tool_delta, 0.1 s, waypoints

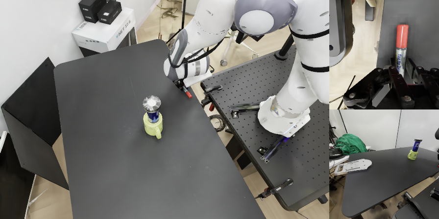R 104 879 683, 0 100 0, -87 0 -48, 25. Camera 894, 0 85 53, 100 0 0

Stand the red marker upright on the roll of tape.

R500500488500500500475
